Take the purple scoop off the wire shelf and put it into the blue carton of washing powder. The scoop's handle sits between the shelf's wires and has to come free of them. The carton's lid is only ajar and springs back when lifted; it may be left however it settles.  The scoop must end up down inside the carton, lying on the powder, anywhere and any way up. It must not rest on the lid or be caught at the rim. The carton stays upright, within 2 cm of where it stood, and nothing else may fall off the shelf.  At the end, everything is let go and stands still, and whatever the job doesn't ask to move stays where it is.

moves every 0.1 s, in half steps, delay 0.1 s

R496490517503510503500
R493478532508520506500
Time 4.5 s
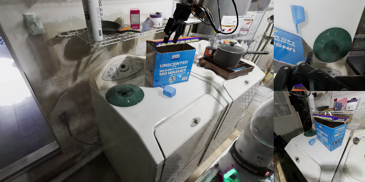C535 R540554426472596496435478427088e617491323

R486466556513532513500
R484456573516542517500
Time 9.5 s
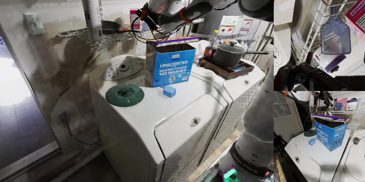C535 R525542514495551586426441531088e591501362

R488518548503494503500
R489512543503496503500
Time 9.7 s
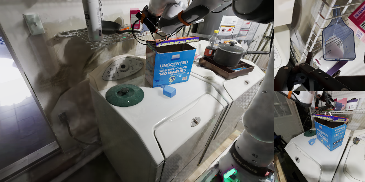C535 R524544516495551586426440531088e590503365

R490510539503496503500
R493508534503494503500
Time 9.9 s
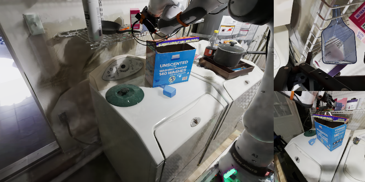C535 R524545519495551586426440531088e590504367

R496504526503494503500
R497504523503494503500
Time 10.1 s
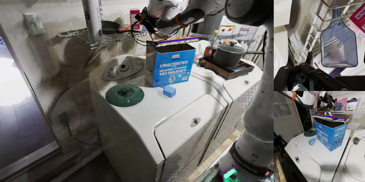C535 R523546521495551586426440531088e589505369

R497504523502494502500
R497504523
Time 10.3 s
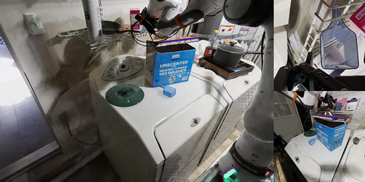C535 R523547522495550586426440531088e588506370

R498506525
R499504523
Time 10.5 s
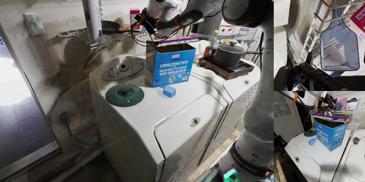C535 R523547523495550586426440531088e588507371

R500502518500494502460
R499498513500494502460
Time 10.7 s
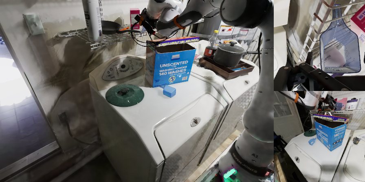C535 R523548524495550586426440531087e588508371

R500496508500494502460
R499496506500494502460
